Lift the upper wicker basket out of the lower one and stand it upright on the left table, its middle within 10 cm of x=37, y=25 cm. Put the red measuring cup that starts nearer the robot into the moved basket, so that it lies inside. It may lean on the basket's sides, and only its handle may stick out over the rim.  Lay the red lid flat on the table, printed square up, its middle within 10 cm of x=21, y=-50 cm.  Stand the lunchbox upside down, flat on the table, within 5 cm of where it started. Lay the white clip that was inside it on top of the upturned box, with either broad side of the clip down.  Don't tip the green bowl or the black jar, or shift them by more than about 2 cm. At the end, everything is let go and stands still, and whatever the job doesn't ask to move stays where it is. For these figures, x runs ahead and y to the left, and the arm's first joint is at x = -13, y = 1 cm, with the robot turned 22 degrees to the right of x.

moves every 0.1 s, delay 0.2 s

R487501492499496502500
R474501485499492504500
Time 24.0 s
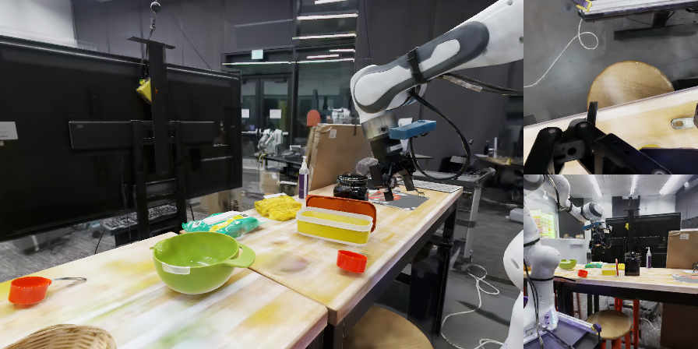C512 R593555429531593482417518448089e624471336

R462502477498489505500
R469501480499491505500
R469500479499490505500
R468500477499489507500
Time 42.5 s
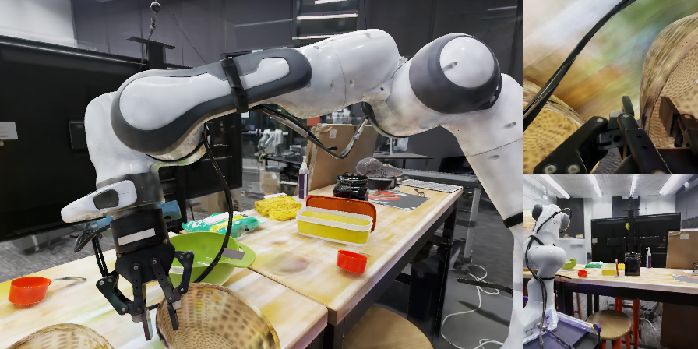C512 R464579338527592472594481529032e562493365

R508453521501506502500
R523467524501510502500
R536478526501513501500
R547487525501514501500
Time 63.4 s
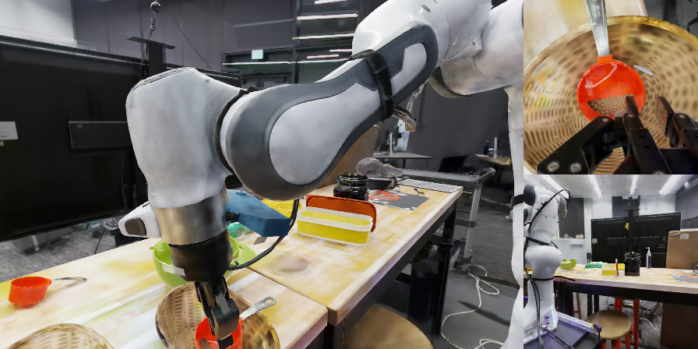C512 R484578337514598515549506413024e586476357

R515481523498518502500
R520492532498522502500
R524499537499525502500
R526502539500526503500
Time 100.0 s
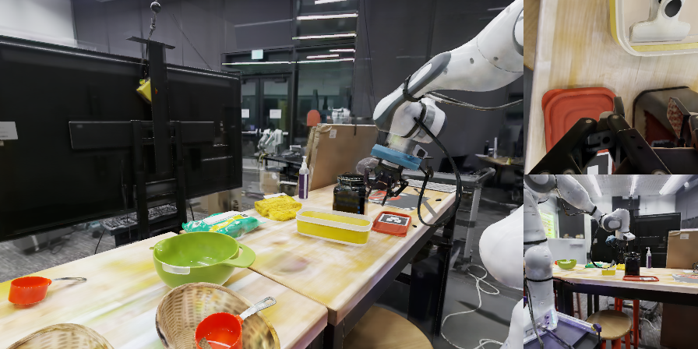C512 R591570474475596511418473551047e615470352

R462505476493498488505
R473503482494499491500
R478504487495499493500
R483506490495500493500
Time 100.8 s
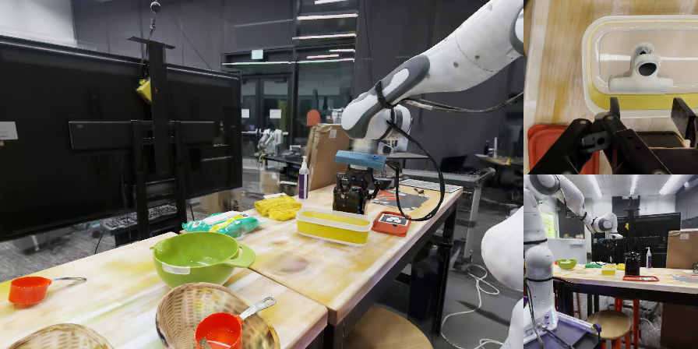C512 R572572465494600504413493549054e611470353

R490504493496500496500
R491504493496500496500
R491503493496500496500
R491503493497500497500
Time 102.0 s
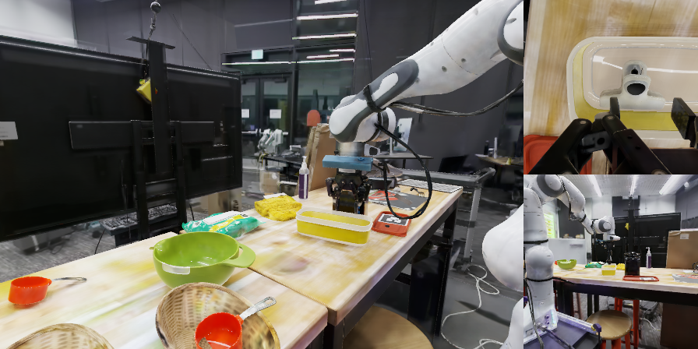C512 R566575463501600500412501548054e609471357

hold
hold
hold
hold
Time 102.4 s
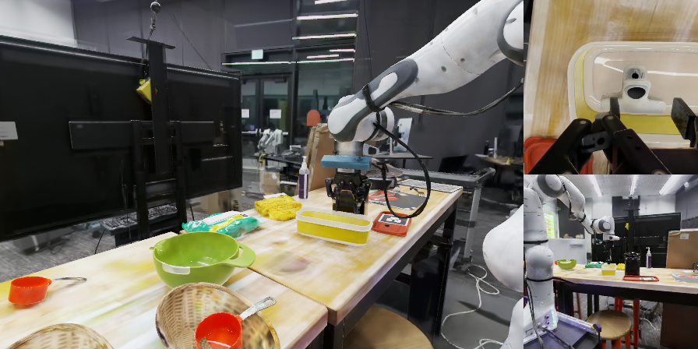C512 R566575462502600498412502548054e609471357

hold
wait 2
R500513499501502500500
R500525498501504500500
R500525499501504501500
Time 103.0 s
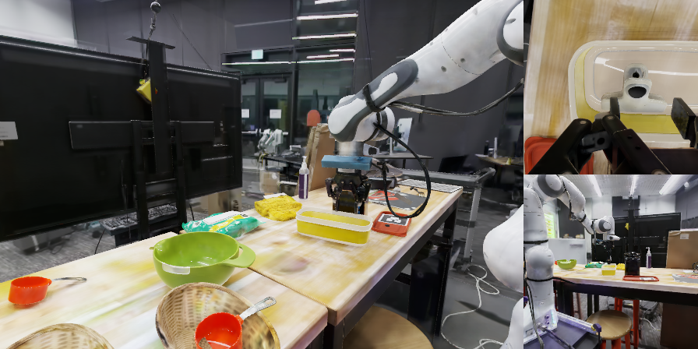C512 R566575462502600498412502548054e609471358

R499529500502503501500
R499529501
R500525501
R500523501
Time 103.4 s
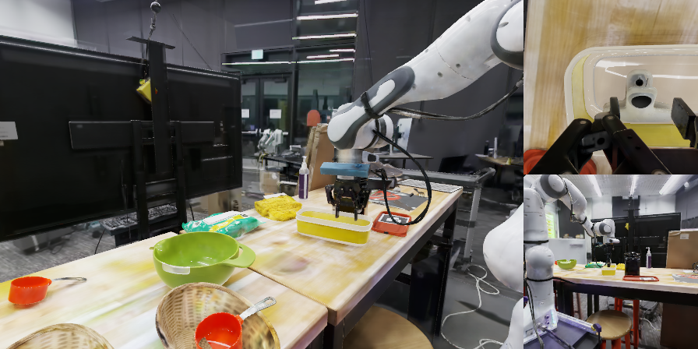C512 R566582462502600496414504551054e609471360

R500520501
R500518501
R500516501
R500515501
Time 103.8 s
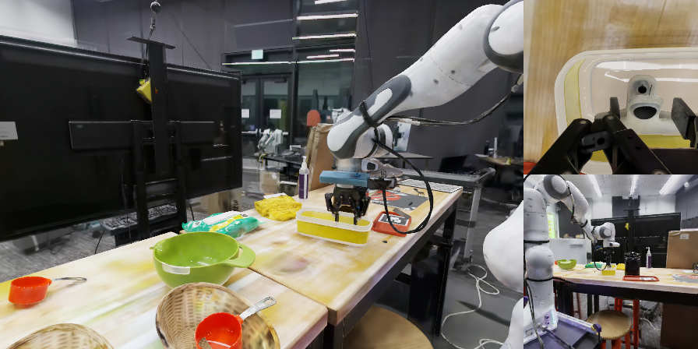C512 R566587462502600496414504551054e608472363

R500511501
R500510501
R500510501
R500509501
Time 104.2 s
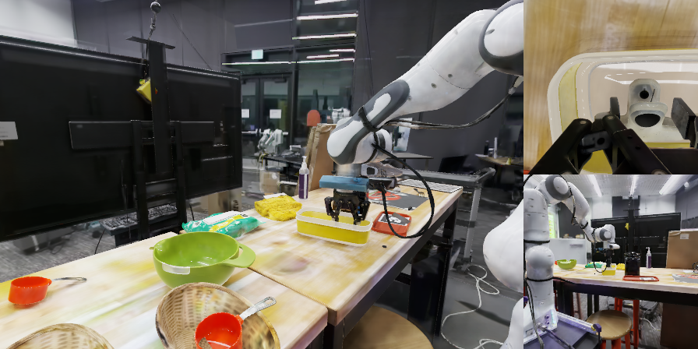C512 R566591462502600496414504551054e608472364

R500509500
R500507500
R500506501
R500505501
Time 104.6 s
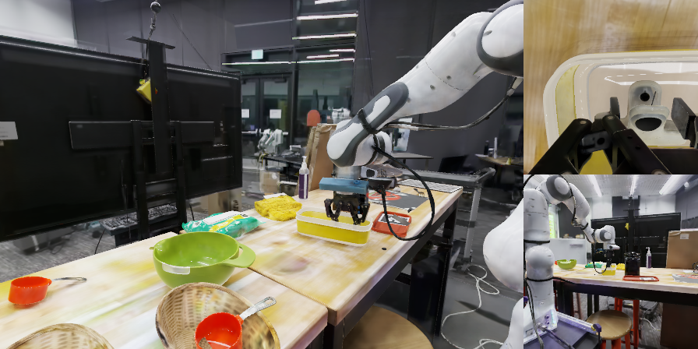C512 R566592462502600496414504551054e608472365

R500505501
R500504501503501501460
R500504501503501501460
R501503500502500501460
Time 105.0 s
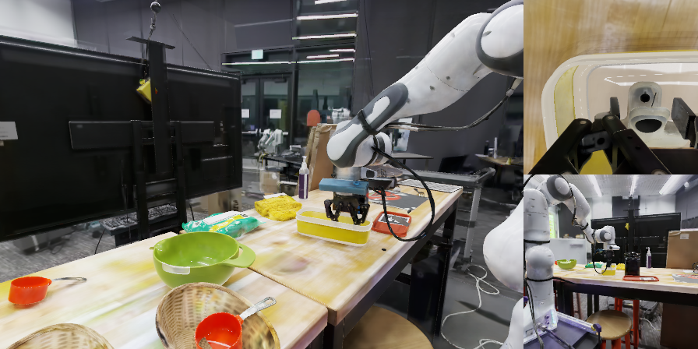C512 R566593462502600497414503551050e608472365

R501502499501500500460
R501501499501500500466
R501501498501500500466
R501501498500500500466
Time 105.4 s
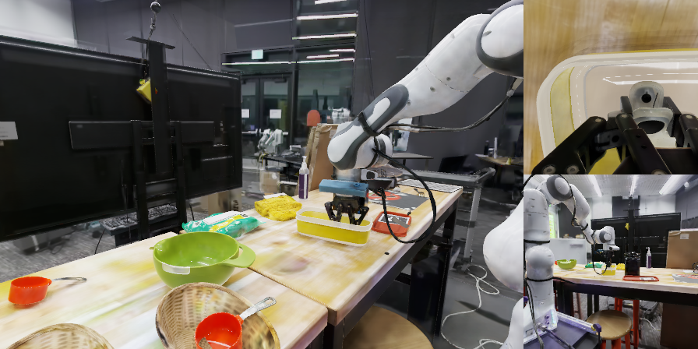C512 R566593462501600498414502552034e608472365

R501501498
R501501498
R501501498
R501501498
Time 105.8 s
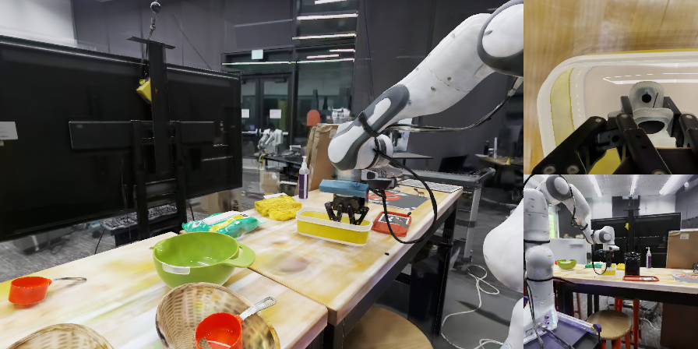C512 R566593462501600499414501552034e608472364

R501501498
R501501498
R501501498
R501501498
R501501498
R501501498
R501501498
R501501498
R499485495
R497469492
R497446492
R496425495
R488416497
R481416497
R467438493
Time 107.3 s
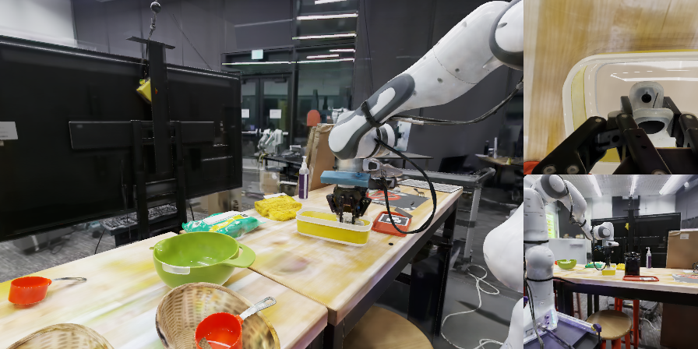C512 R567583460503600498414504551034e609471359

R456460491
R450478490
R446487490
R445490492498500502490
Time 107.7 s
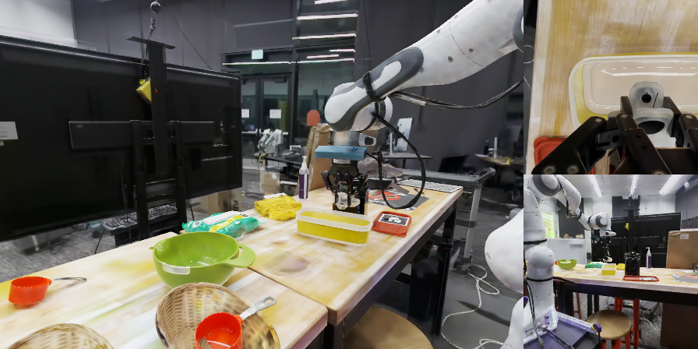C512 R560567458503600500414502551034e610470352

R444491494498500502490
R455491497498500502490
R455491498498500502490
R454490498
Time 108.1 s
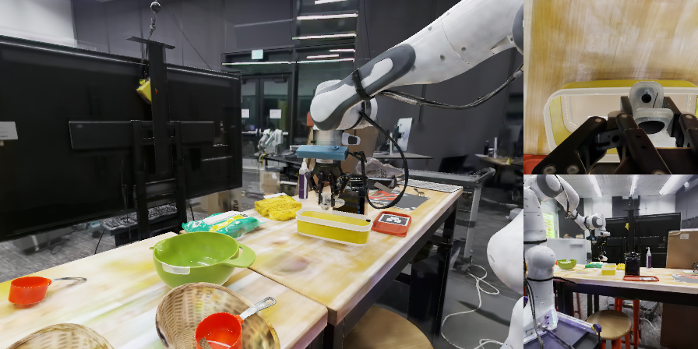C512 R546566453503600501414502551034e608471354

R448490497
R456490498
R456493498
R455497498
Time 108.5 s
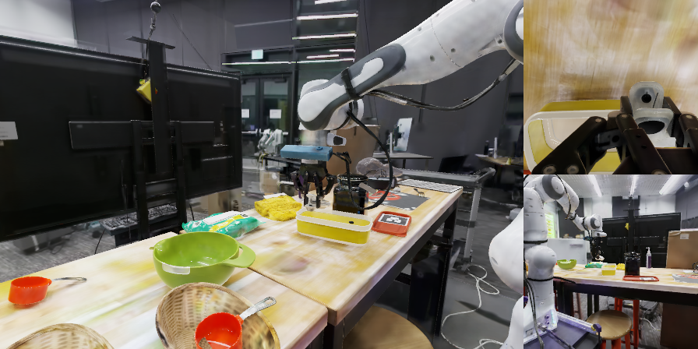C512 R535566450501600501414501551034e605471357

R458498499
R464511501
R472523503
R480519507
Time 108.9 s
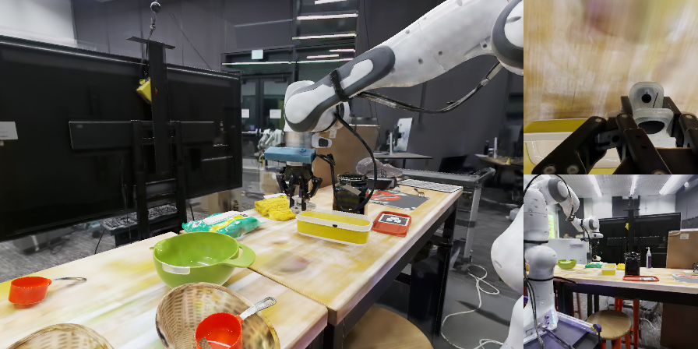C512 R524568447502600500414501551034e603472361

R484526509
R487529508
R489528507
R490527506
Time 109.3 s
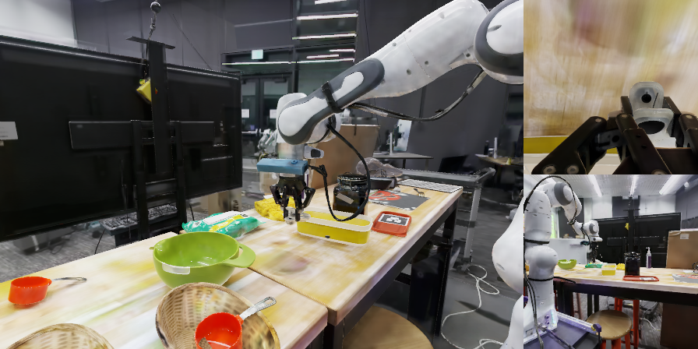C512 R521577447503600498414503551034e600474366

R490523506
R491518506
R491514506
R491510506
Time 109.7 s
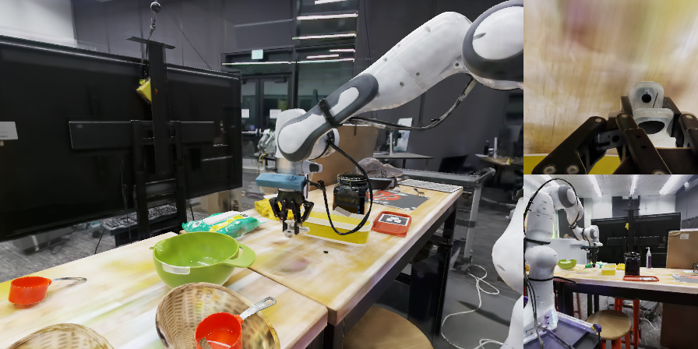C512 R521587447503600498414504551034e599475370

R491505506
R491504507
R491503507
R492504507
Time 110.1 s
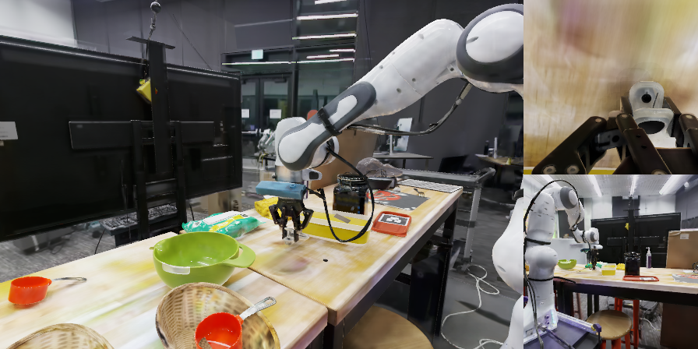C512 R520591447503600498414504551034e598476372

R492505507
R492503507
R492500508
R492499508
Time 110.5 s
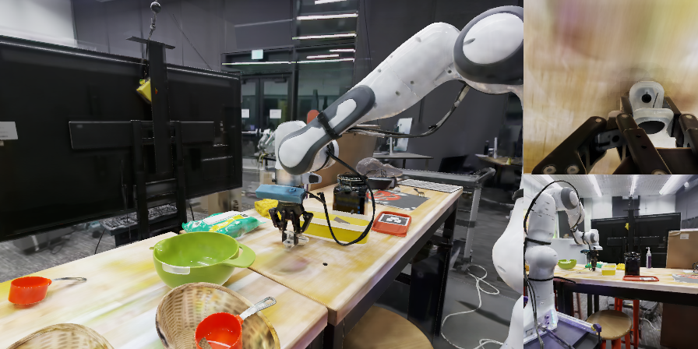C512 R520594447503600498414503551034e598476373

R492498507
R492498507
R492498507
R493498506
R494498505
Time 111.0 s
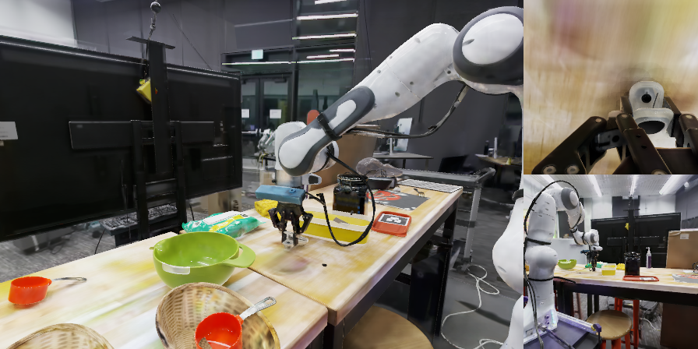C512 R520594447502600498414503551034e597477373

R495498505
R497498504
R498498502
hold
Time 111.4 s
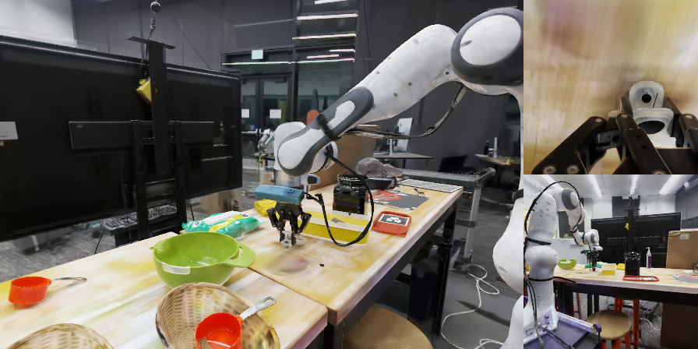C512 R519594448501600499414502551034e597477374

hold
hold
R502499499
R502499499
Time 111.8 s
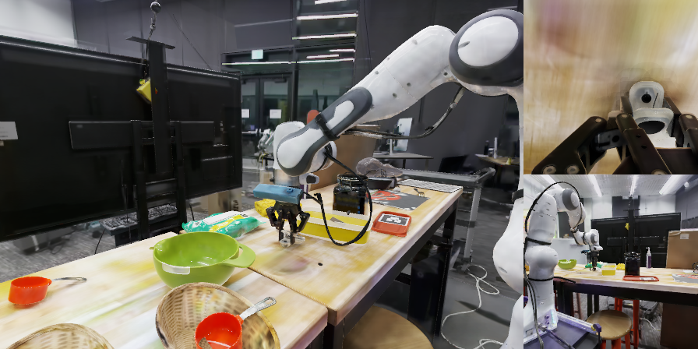C512 R518594449501600499414501551034e597477374

R502499499
R502499499
R502499499
R502499499
R502499499
R502499499
R502499499
R502499499
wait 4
R500499500500500500520
R500499500500500500520
R500499500500500500520
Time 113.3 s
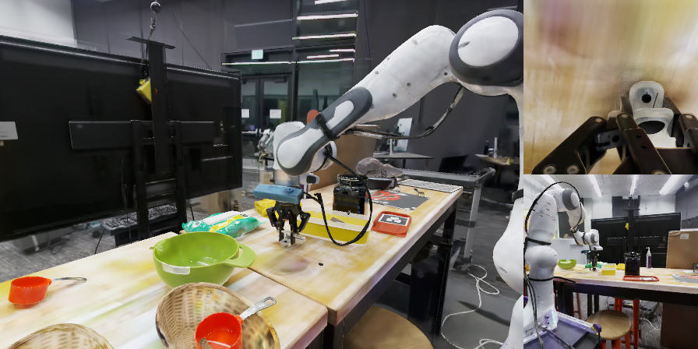C512 R518594449501600499414502551034e597477374

R500500500500500500513
hold
hold
hold
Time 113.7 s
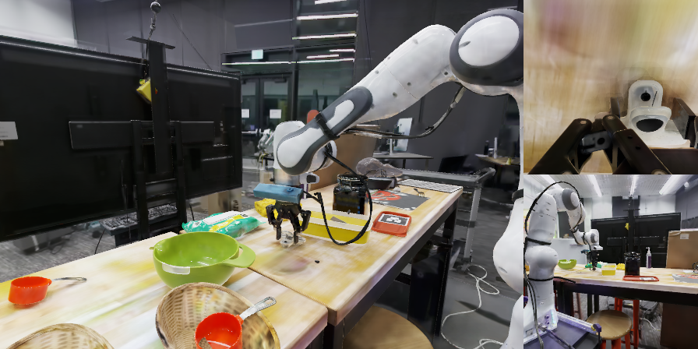C512 R518594449501600499414502551054e597477374

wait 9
R500482500
R500463499
R502447505497500502500
R503438509494500504500
R508444521487499507500
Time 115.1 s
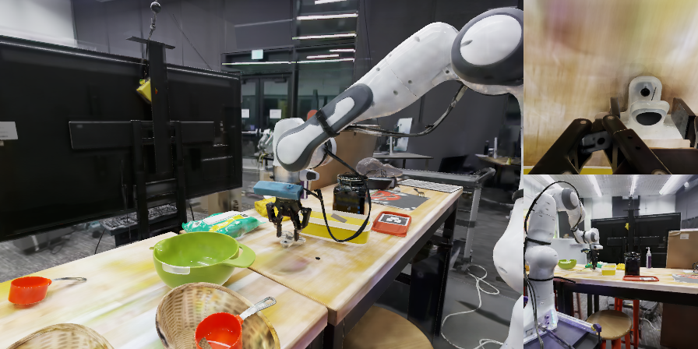C512 R519590449502600499414503552054e597477373

R513454533481498510500
R514473542479498512491
R512489548478497512491
R505501544481497511493
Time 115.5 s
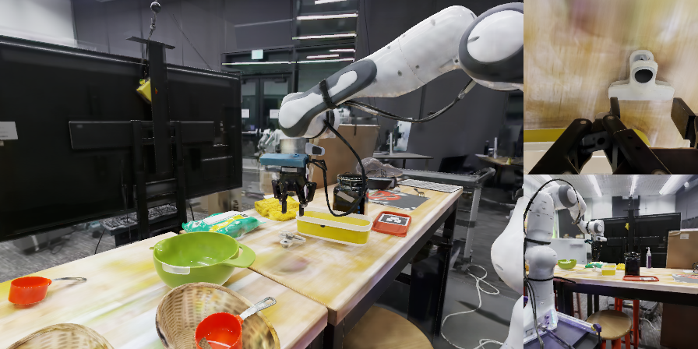C512 R523572454499599488415505553052e600476373

R501506544481497511493
R499506543481497512493
R498503541483497512495
R496501533488498510500
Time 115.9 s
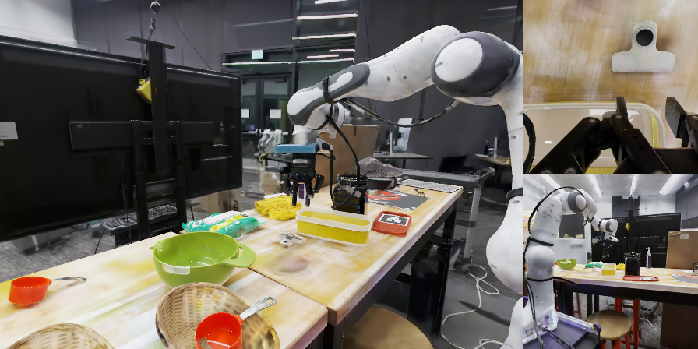C512 R530571466492595470415509552039e600482386

R495501529490498509500
R494500524491498508500
R494499522491498508500
R495500521492498508500
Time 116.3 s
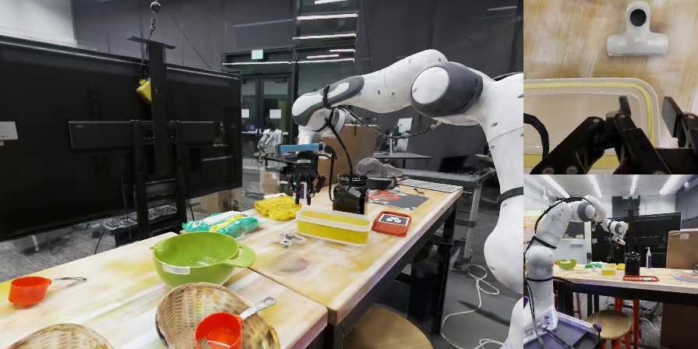C512 R533572474487590458414511550037e599491399

R496501520493498507500
R496502518494498507500
R495502516495498507500
R495502515495499507500
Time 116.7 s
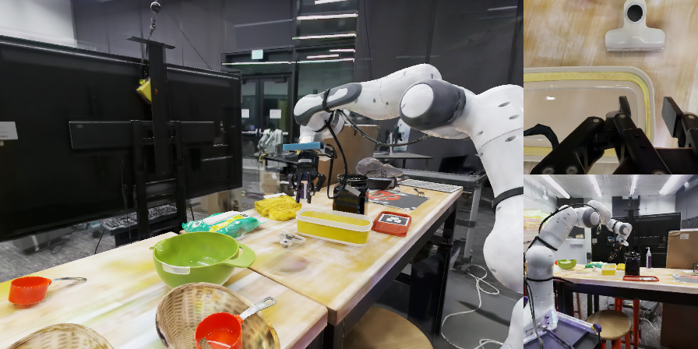C512 R534572479485586452414512549037e599498406

R495501515496499507500
R495501513497499506500
R494501510498499505500
R494500507498499505500
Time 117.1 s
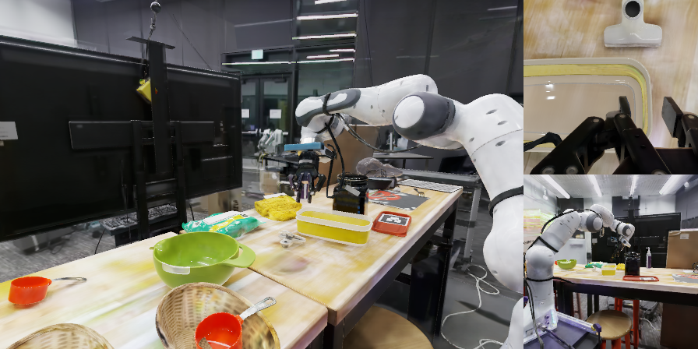C512 R535572482483584449413512549037e598504410

R493500505499499505500
R493500503499499505500
R493500503499499504500
R495501502499499503500
